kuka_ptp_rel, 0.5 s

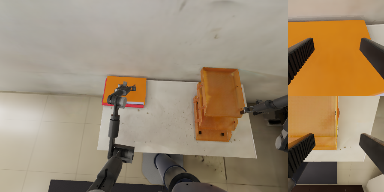R joints -52 62 89 -103 37 143 13, 441 -428 248, -6 1 -100, -2 -100 -1, 74. L joints -106 -93 96 -95 -8 73 1, 670 359 93, 60 -22 -77, -18 -97 15, 75. Camera 265 226 1119, 29 2 -96, 4 -100 0

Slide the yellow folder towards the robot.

L: PTP_REL {A1 9.00, A2 4.56, A3 3.12, A4 2.79, A5 -11.84, A6 -26.89, A7 12.32}
